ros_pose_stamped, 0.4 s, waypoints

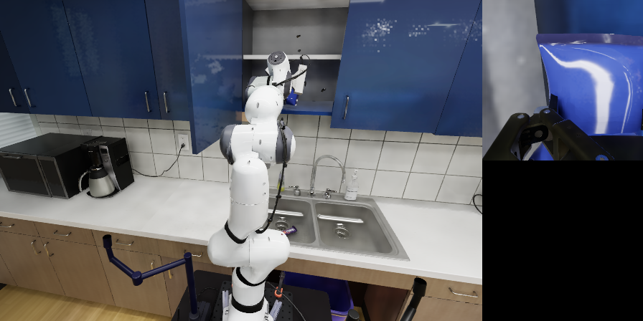R 730 -67 889, 84 -12 -53, -53 7 -85, 71. Camera -556 -90 1069, 90 18 -40, 20 -98 0
pose: {position: {x: 0.7300, y: -0.0666, z: 0.8891}, orientation: {x: -0.575, y: 0.661, z: -0.367, w: 0.314}}
gripper: {position: 0.0709}

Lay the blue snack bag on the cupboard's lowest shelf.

pose: {position: {x: 0.7347, y: -0.0666, z: 0.8869}, orientation: {x: -0.579, y: 0.656, z: -0.365, w: 0.318}}
gripper: {position: 0.0703}
